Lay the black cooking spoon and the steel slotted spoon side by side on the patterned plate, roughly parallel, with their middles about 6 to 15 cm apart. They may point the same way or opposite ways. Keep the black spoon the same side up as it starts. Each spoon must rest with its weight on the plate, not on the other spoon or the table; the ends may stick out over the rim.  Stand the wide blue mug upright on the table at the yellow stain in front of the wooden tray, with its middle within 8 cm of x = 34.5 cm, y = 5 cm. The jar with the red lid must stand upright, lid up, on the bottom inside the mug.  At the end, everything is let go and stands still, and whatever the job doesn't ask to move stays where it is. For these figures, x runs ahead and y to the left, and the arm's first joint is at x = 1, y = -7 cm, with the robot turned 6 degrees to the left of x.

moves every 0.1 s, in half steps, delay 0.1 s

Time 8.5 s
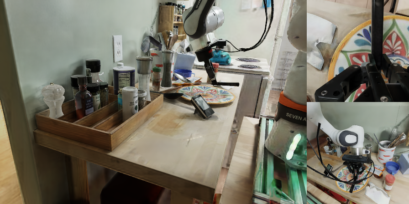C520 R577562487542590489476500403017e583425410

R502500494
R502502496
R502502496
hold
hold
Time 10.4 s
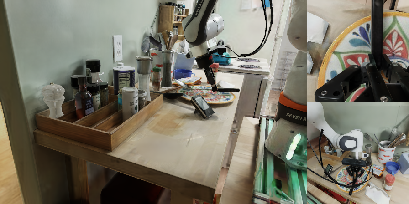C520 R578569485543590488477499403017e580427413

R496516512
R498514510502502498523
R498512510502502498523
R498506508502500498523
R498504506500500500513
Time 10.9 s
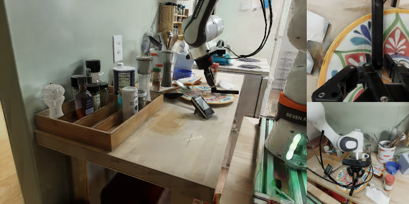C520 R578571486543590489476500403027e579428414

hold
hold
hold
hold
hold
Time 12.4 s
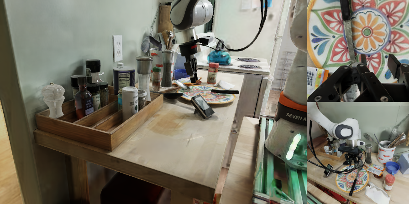C520 R549559480525596492461502408041e582423404

R361504465515530532500
R365508473515528530500
R382514482511524524500
R398520486508520518500
R426524492506512510500
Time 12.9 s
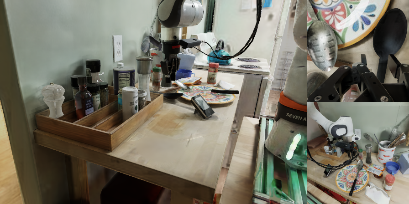C520 R522559475504600498445501416041e579423402

R444526499504508506500
R466520501
R480514500
R490508500
R494504498
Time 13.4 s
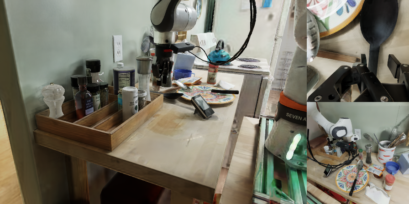C520 R514562474500600500442500419041e575425404

R494502498
R494502496
R496502496
R498504498
hold
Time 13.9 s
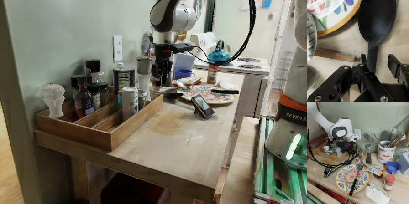C520 R513562474500600500441500419041e575425404

R502502502
hold
hold
hold
hold
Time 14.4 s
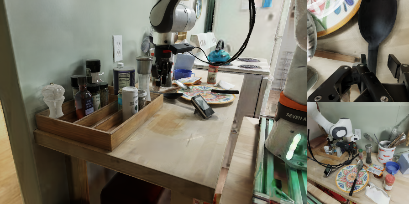C520 R513563474500600500441500419041e574426404

hold
R500518500
R500538500
R500558498
R500570498
R500562496
R498552496
R496530496
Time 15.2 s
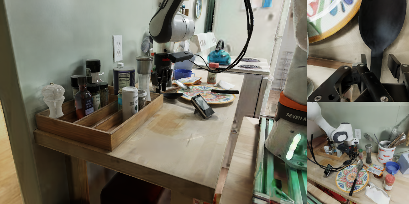C520 R513572474500600501440501420041e570429407

R496514498
R496504498
R496500498
R496500498
R496500496
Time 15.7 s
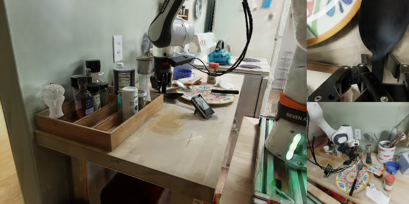C520 R513575474501600501440501420041e568430409

R498500498498498502460
R500500498498498500460
R502500500498500500463
R502500502498500500474
R502500500500500500480
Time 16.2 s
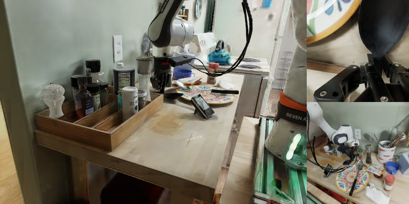C520 R513575474500600500441500419021e568430409

R502500500500500500480
R500500500500500500480
hold
R502478498
R502458498
R538432485500494500490
R577412470500490498490
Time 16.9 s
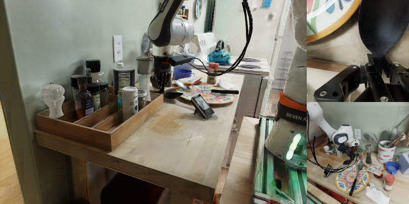C520 R512574474499600500441500419021e570429408

R625418453500480498490
R661432439500472498490
R683450436500464500490
R691462436502462500490
R685468450504462502490
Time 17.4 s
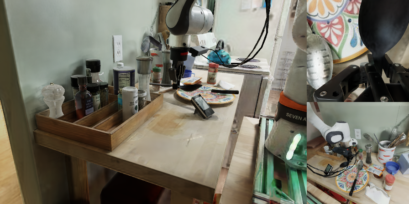C520 R530565470500600499451499413021e582422401

R677472462504462504490
R651478471504468504490
R628484479506474504490
R592492484506482504490
R566500485506488504490
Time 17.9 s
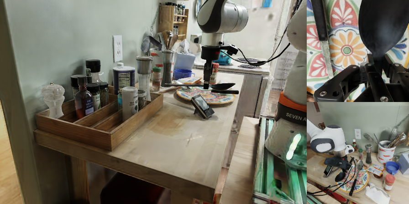C520 R563562466500600498471498404021e599417390

R536500489504492504490
R518498490504494502490
R506494494
R502492496
R502492496
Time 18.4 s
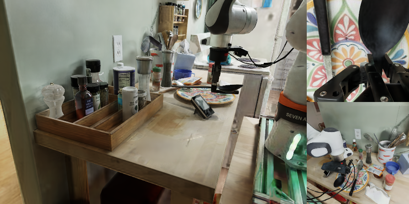C520 R569563465499600498475498403021e602416389

R502492496
R502492494
R502492494
R500494496
R498498498
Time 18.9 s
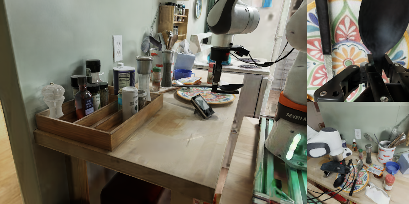C520 R570562464499600500476500403021e603416387

R496500498
R496502500
hold
hold
R500502504
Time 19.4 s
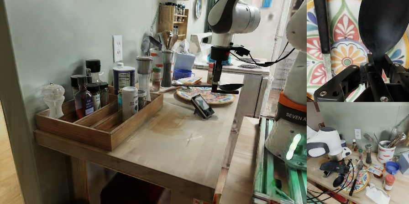C520 R569562464498600500476500403021e604416386

R502502504
R502502504
R502502504
R500502504
hold
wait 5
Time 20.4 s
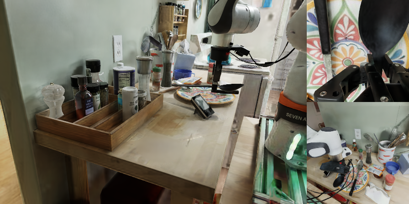C520 R570562464498600500476500403021e604416387

hold
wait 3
R500514498
R500528498
R500542498
R500550496
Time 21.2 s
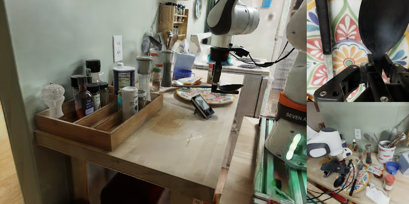C520 R570563465499600501476500403021e602416388

R500548494
R502540496
R504526496
R504514498
R502506500
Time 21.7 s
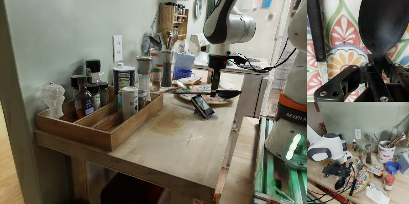C520 R569570464500600500475500403021e597418395

hold
hold
hold
R502502500500500502519
R500502498500500502519
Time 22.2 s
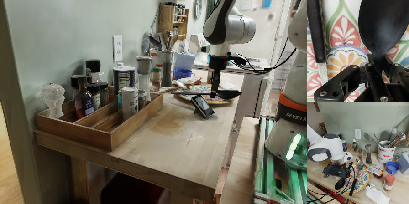C520 R570571464499600500475500403021e596418395

R500502498500500500519
R500502498500500500511
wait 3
R502478500
R500454502
R495430542500508502500
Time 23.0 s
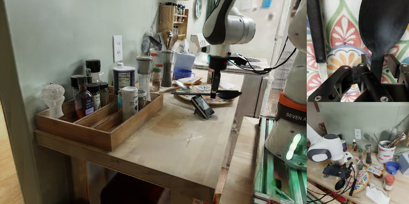C520 R569571465499600500476500403040e596418395

R492410580500516504500
R491416626502528506500
R491434654500536506500
R486462668500544508500
R484486676498548506500
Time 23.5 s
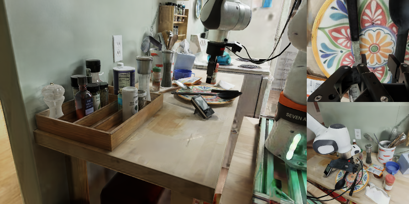C520 R567557482493600504464501407040e598418395

R482506682496550506500
R482518684496552506500
R480524688496554506500
R480526688496556508500
R480524688494554510495
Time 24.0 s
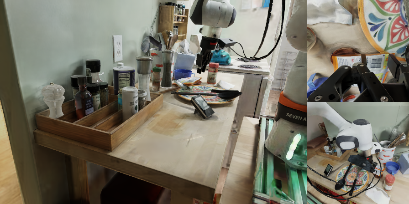C520 R564555515488599510436500423040e586425412

R482522688494552510495
R486518686496548510495
R488516684496546510500
R489520662496538510500
R491522644494532510500
